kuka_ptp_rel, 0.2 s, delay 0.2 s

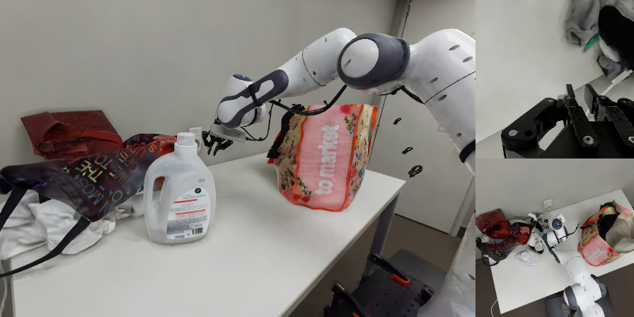R joints 2 45 4 -79 -7 150 34, 842 73 147, 44 4 -90, 38 89 23, 21. Camera 35 579 440, 74 -60 -32, -61 -79 7

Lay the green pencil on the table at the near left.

PTP_REL {A1 0.85, A2 1.86, A3 -0.35, A4 2.01, A5 0.20, A6 -0.41, A7 0.94}
GRIP(21.4)
